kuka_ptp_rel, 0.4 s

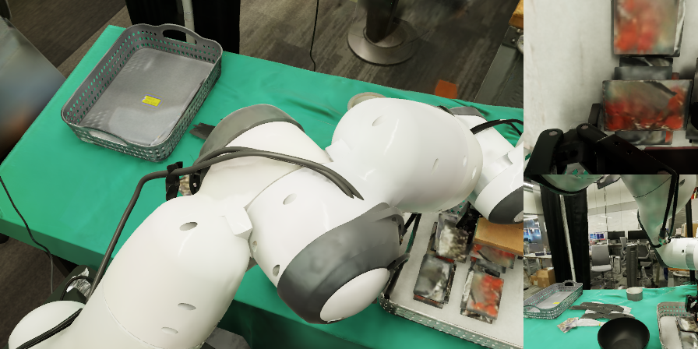R joints -22 37 -5 -96 0 134 -39, 617 -309 56, 0 -8 -100, -23 97 -8, 80. Camera 10 -227 961, 45 32 -83, 58 -82 0

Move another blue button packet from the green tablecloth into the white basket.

PTP_REL {A1 -0.58, A2 -0.01, A3 0.63, A4 0.09, A5 -0.30, A6 -0.06, A7 0.07}
